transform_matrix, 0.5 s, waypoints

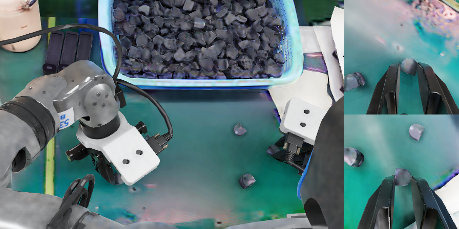R 194 -107 31, 19 46 -87, 91 -42 -2, 16. L 161 141 29, -43 -27 -86, -56 83 2, 18. Camera -4 201 718, 34 -19 -92, -6 -98 18
right matrix: 0.375 0.908 0.188 0.194 0.785 -0.419 0.456 -0.107 0.493 -0.023 -0.870 0.031; gripper: 0.016
left matrix: -0.708 -0.562 -0.428 0.161 -0.496 0.827 -0.267 0.141 0.504 0.023 -0.864 0.029; gripper: 0.018

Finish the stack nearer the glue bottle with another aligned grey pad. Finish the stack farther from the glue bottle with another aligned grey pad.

right matrix: 0.196 0.976 0.099 0.193 0.847 -0.219 0.484 -0.105 0.494 -0.010 -0.870 0.034; gripper: 0.011
left matrix: -0.615 -0.695 -0.373 0.183 -0.604 0.719 -0.344 0.132 0.507 0.014 -0.862 0.039; gripper: 0.011
